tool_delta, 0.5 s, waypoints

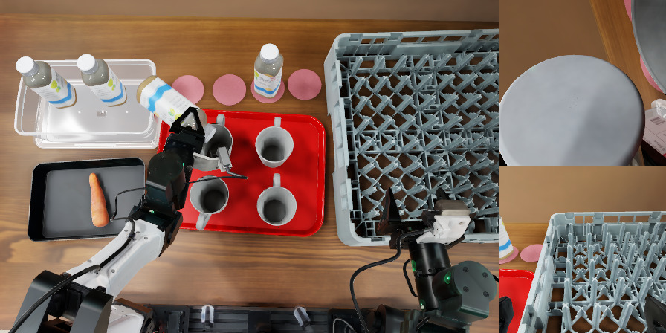R 282 647 102, 1 27 96, 100 1 -1, 88. L -141 719 274, 11 29 95, -35 91 -23, 56. Camera 880, -2 97 23, 100 2 0

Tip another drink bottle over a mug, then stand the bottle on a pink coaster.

R500500500500500500501 L499491499502498502459
